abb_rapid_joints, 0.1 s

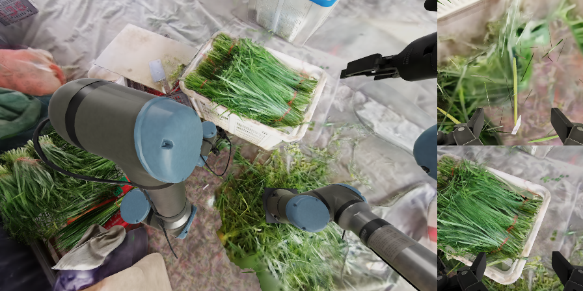R joints -73 -55 -110 -77 84 16, 378 -357 630, 50 2 -86, 0 -100 -2, 87. L joints -107 -118 -143 -10 92 30, 308 73 85, 0 0 -100, -73 -68 0, 88. Camera 77 2 942, 28 3 -96, 4 -100 -2
T_ROB_R: MoveAbsJ [-73.1,-54.7,-110.1,-77.2,83.8,15.5], vmax, fine, tool0;
T_ROB_R: g_MoveTo 87.0;
T_ROB_L: MoveAbsJ [-106.9,-117.9,-142.8,-9.9,91.5,30.2], vmax, fine, tool0;
T_ROB_L: g_MoveTo 87.6;

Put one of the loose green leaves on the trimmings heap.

T_ROB_L: MoveAbsJ [-106.7,-128.7,-141.8,-0.2,91.5,29.8], vmax, fine, tool0;
